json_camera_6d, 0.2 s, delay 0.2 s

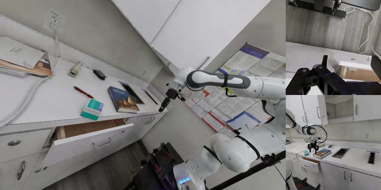R 125 112 628, -53 85 8, -32 -11 -94, 76. Camera 356, 60 -74 -29
{"arm": {"position": [0.125, 0.112, 0.628], "rotation": [0.785, 0.523, -0.332, -0.325, -0.109, -0.940], "gripper": 0.076}}

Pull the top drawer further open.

{"arm": {"position": [0.015, 0.111, 0.577], "rotation": [0.675, 0.622, -0.396, -0.432, -0.102, -0.896], "gripper": 0.044}}
